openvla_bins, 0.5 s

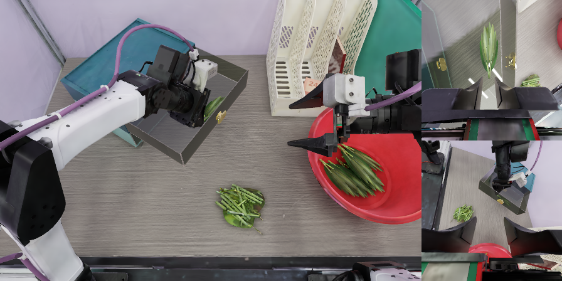R 162 -32 510, -92 0 40, 9 -98 19, 71. L -37 -58 711, 47 3 88, 78 46 -43, 26. Camera 707, -2 -50 -86

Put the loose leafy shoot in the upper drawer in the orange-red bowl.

128 128 128 128 128 128 213 128 128 130 128 128 128 57
